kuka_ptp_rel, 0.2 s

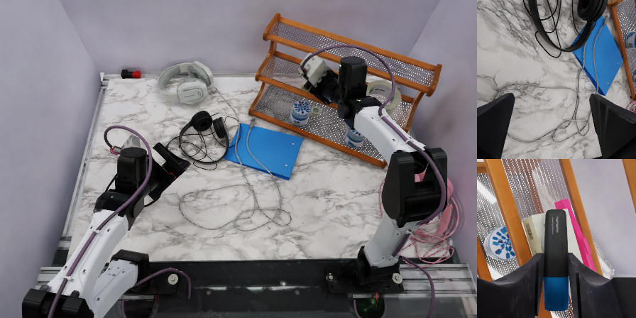R joints 8 103 79 -2 -12 -47, 530 -212 211, 83 34 -44, 55 -60 59, 26. L joints -11 51 30 -16 5 -52, 269 214 139, 77 -23 -60, 31 -69 66, 89. Camera -160 37 961, 50 0 -87, 0 -100 0

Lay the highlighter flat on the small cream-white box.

R: PTP_REL {A1 -0.28, A2 0.75, A3 0.02, A4 0.72, A5 -0.25, A6 0.10}
R: GRIP(9.8)
